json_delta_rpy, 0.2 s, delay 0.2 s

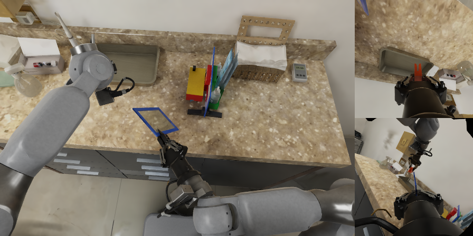R 429 104 188, 81 56 -17, 54 -61 58, 4. L 647 324 192, 58 27 -77, -41 91 1, 20. Camera 176 24 821, 43 3 -90, 8 -100 0

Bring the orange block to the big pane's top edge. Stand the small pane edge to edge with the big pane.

{"right": {"position": {"x": 1.2, "y": -11.6, "z": -1.6}, "rotation": {"roll": 2.7, "pitch": 3.9, "yaw": -3.6}, "grip": 0.00}, "left": {"position": {"x": -6.3, "y": -25.1, "z": 3.4}, "rotation": {"roll": 0.1, "pitch": -0.2, "yaw": -2.8}, "grip": 0.00}}
